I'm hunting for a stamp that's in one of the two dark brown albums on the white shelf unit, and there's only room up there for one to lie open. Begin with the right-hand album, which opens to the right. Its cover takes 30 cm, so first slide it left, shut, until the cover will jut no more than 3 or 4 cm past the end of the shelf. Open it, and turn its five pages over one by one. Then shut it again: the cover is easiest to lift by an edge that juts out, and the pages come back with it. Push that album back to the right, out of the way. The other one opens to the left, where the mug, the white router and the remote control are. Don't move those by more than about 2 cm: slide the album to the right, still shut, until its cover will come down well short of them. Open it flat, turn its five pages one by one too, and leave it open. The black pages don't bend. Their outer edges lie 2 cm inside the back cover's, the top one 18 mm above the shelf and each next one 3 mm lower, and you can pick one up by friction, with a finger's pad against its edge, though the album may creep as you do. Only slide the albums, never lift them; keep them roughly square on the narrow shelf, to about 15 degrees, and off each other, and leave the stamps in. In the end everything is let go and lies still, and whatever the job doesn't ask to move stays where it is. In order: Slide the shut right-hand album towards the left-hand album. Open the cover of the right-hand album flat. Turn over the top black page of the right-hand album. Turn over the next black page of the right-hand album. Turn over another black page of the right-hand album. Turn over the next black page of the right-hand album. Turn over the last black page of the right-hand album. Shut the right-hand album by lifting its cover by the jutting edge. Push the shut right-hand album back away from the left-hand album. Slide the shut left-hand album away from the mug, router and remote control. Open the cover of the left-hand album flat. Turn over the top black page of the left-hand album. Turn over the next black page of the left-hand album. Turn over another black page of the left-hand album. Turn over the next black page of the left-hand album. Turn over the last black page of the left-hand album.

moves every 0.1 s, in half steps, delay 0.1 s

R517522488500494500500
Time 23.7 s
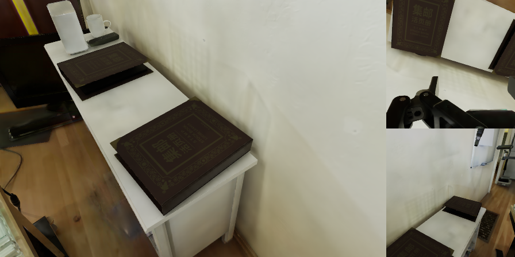C544 R455505383506598519418494557089e351440303

R533546480500488500500
R548566469500482500500
R545562474500484500500
R547566473499482498500
R549566477501480497500
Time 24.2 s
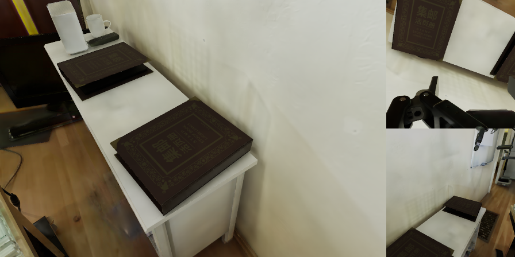C544 R461513378504598519415494552089e355439305

R552572473501478497500
R541560480502480499500
R541562480502480499500
R545564483504478498500
R549572481504476498500
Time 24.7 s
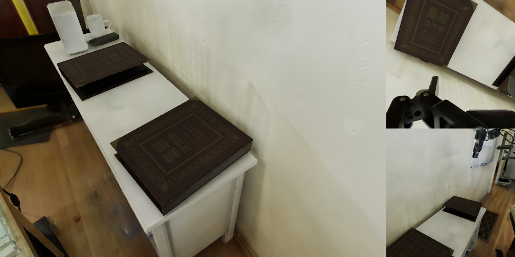C544 R469525372502598518409494542089e362438308

R541560485504480498500
R543564484504480498500
R546566485504478498500
R550570481504476498500
R546558485502480499500
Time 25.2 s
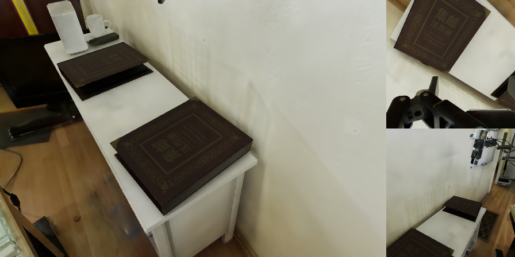C544 R476538367499598519405494530089e370438314

R549560483502480499500
R555562485501478497500
R559570481501474497500
R552560484501478497500
R554564483501478497500
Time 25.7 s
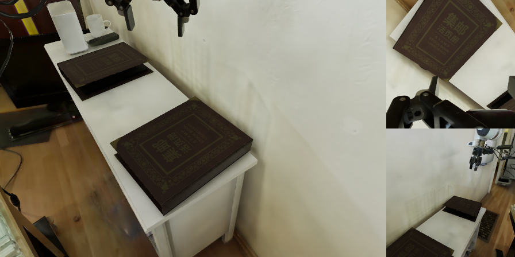C544 R483551362496598519402493517089e379439322

R556566483501476497500
R560572478501474497500
R554562479499478498500
R555566476498478496500
R557570476500476496500
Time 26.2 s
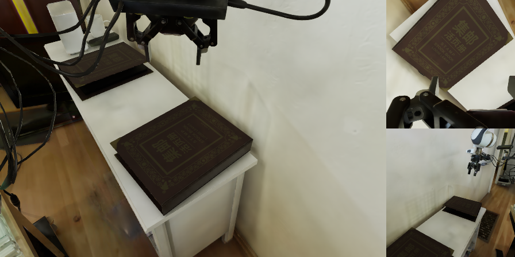C544 R490563358493598518400492503089e390442331

R558576473501472497500
R550564479501478497500
R550568479501476497500
R551572482501474497500
R555578481501470497500
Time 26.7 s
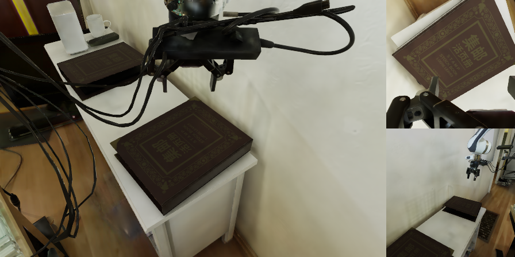C544 R496576353490598516401492488089e401449339

R546560487501478497500
R546564485501476497500
R546570487503474497500
R548574486503472497500
R547584482503468497500
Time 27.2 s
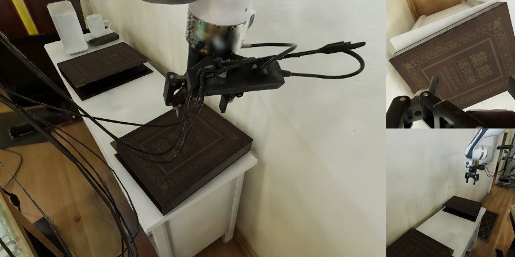C544 R502588349487598514404491472089e411457344

R549590481503466497500
R544582486503468497500
R543586488504468498500
R541588489506466498500
R538576492505470496500
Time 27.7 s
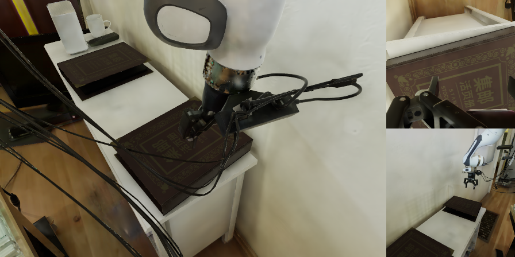C544 R506604345484598511412491453089e421467345

R535576491505470496500
R533572495503472497500
R529566496503474497500
R525550498503478497500
R523542497503486497500
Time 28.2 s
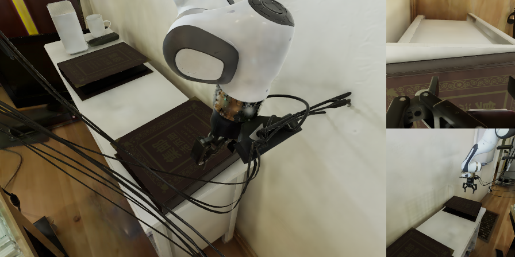C544 R510618343482598508421491439089e429477346

R521534498503492497500
R518528497503494497500
R516526497
R514524498
R513522499
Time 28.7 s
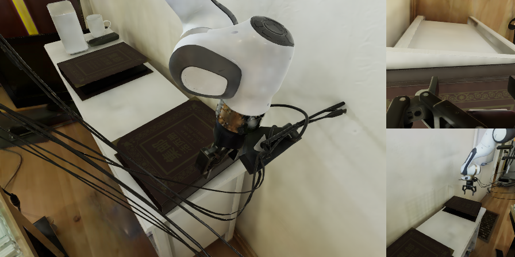C544 R511624343482598508424491436089e432482345

R513520501
R513520501
R513516501
R512510502
R512506502
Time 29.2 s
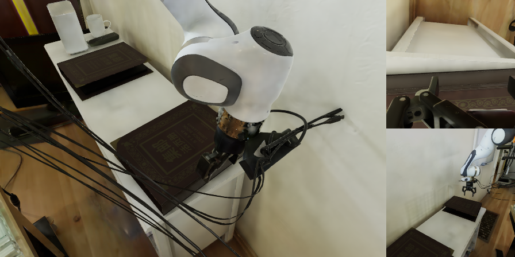C544 R511627342482598507424491435089e433485345

R510502502
R510500502
R510500502
R507500501
R505500502
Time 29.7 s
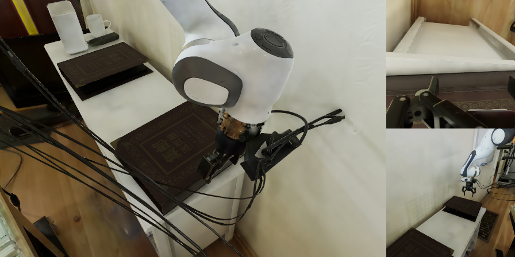C544 R512628342483598508425492435089e433485345

hold
hold
hold
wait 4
R498524505
R498552510
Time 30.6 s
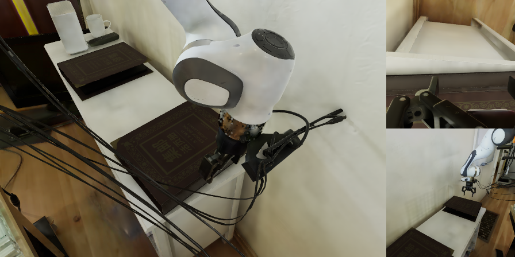C544 R513628343484598509425493435089e434486344

R497572512
R497584512
R499582507
R502574504
R502550506
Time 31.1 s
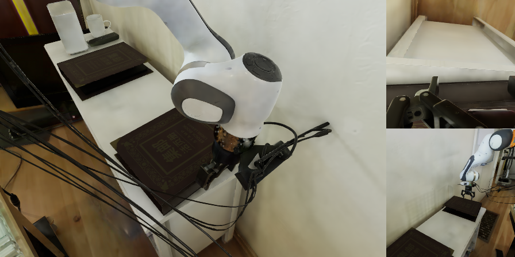C544 R511640345483598508425493435089e436493345

R499530509
R497516514
R494508516
R491510519
R485512522
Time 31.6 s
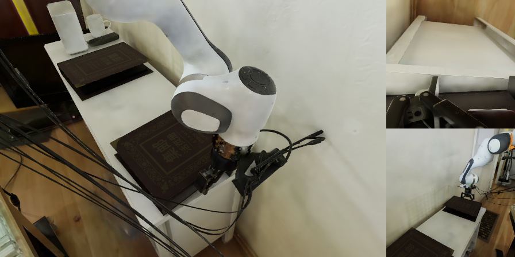C544 R510645346483598509425493435089e438497345

R479514522
R473516523
R463514531499502503500
R456512539
R442506553500504504500
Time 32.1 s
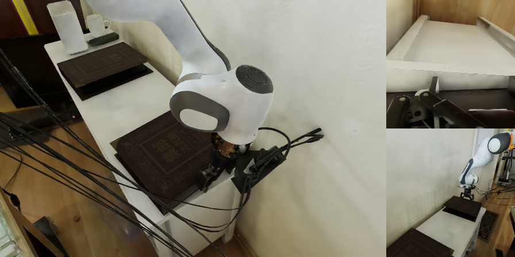C544 R510645348485598509424495435089e437496346

R429500563498504505500
R415498576499506507500
R406492581499508507500
R403486583499508507500
R401484579499508507500
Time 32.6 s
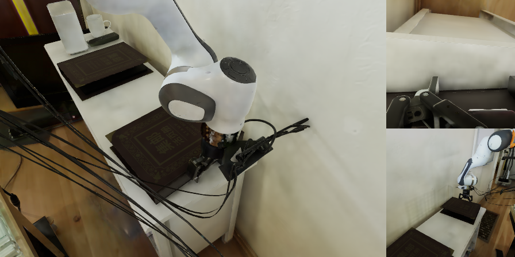C544 R504645357486599510423495436089e435494350

R402486575499510507500
R403490572498510505500
R399492574498512505500e466460532
R384490589499512507500
R383490592499510507500
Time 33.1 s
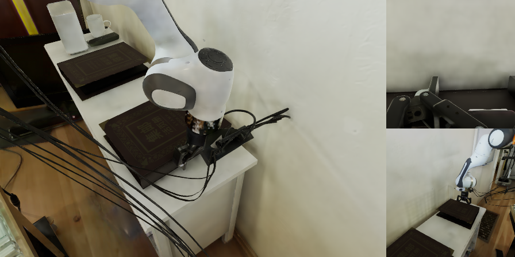C544 R495645368486599510421495439089e432490354

R391488581499508507500
R402488570498508505500
R406488566498508505500
R410490565498506505500
R408488565498504505500
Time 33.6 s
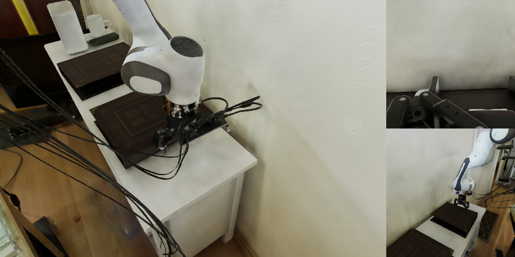C544 R482645382486598511419495441089e427486361

R413488566
R417486560
R427488549
R426492547498504505500e474480520
R423490553498504505500
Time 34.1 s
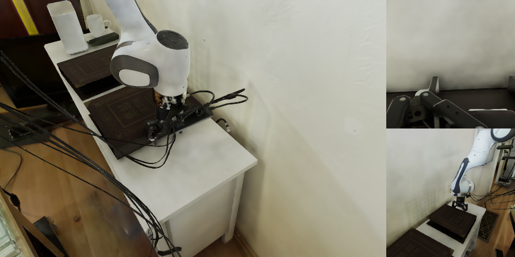C544 R474645390486598511419495442089e423485364

R429484548
R442488533e475480517
R443486529
R448488527
R454488524
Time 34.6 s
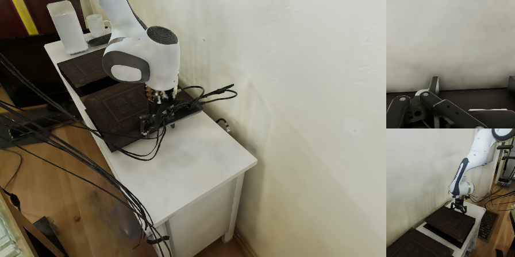C544 R468645396485598511419494442089e421484367

R455488522
R459488520
R461488517
R466486512
R470486511
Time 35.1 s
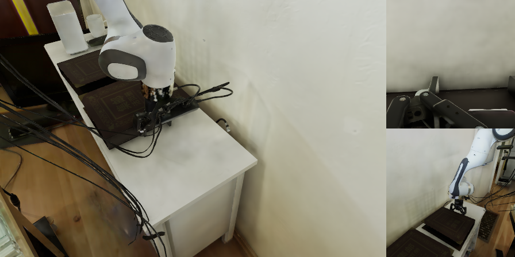C544 R465645398485598511419494442089e420484368

R469486509
R500500500500500500500
R500500500
R507502497
R507502495
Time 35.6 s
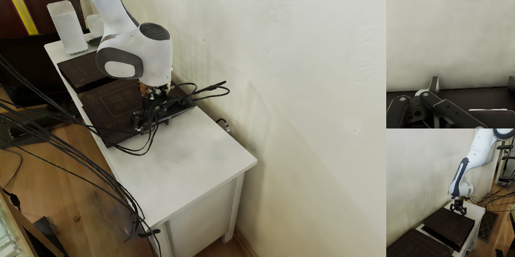C544 R463645400485598511418493443089e419483369

R507502495
R507502495
R507502495
R507502495
R507502497
R507502497
R507502497
R507502497
R507502497
R507502497
R506502498
R504502498
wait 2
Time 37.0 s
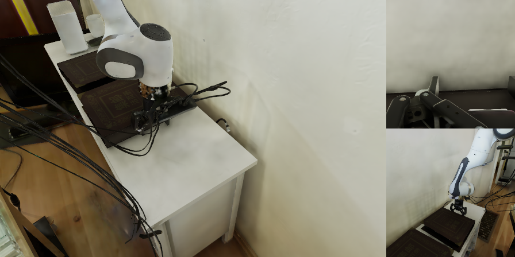C544 R464645399485598511419494442089e419482368

hold
R508464492
R513424486
R507400486495512498500
R492386486491522495500
R462390499486534493500
R439400511482542493500
R426416521481546491500
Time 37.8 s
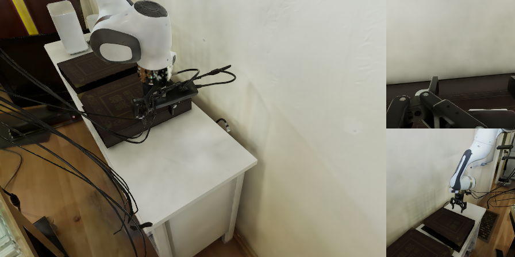C544 R467631399491599511412497452089e412473367

R426430525479548487500
R433446527478550485500
R441460525478550483500
R446468527480550483495
R451474532480550483495
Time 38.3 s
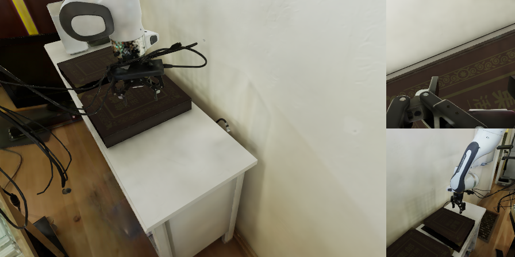C544 R455621406500600501402500481088e393466375

R451478538481550482493
R450482541480550483500
R447488544478550483494
R447490549477550482500
R450490556477550482494
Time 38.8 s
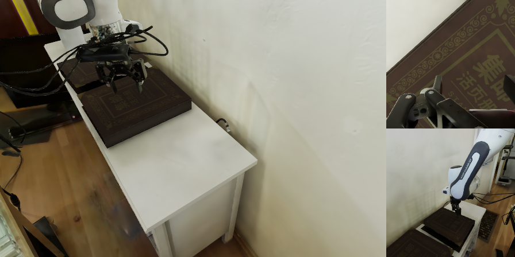C544 R443618415508599491401509511078e375466383

R454490561476550480500e408544539
R459490561476552480494e420550536
R463488561476552480500
R466488558476552480494
R468488557473550479500
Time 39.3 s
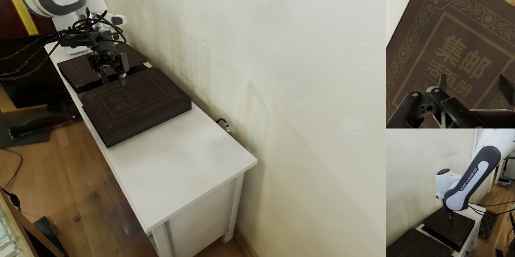C544 R431618427510597477410519540070e359473389

R470488556473550477495
R473488555472550475500
R477488549474550474495
R482486545474550474500
R488486538474548474495
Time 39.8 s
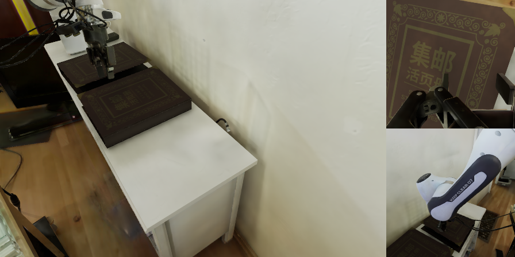C544 R421618438508593463429531563063e352482394

R491486534474546474500
R498498525480532478500
R505510517484520483500
R508516509488512488500
R509514505490508491500
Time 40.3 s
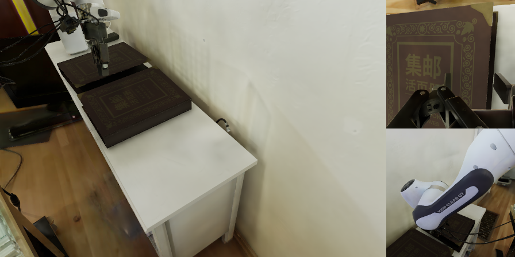C544 R418619443507588453446543572059e351492397

R504512505493506494500
R499508507494506496500
R496508506494506496500
R494508507495506498500
R496504506497506497500e512508503
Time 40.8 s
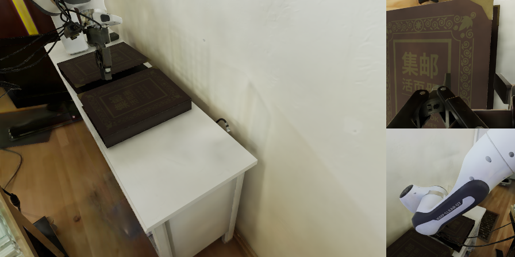C544 R419623443509587452447545572059e351496399

R496498506497506497500
R498492505496506495500
R501488506496506495500
R502488504496504495500
R501488502496504495500
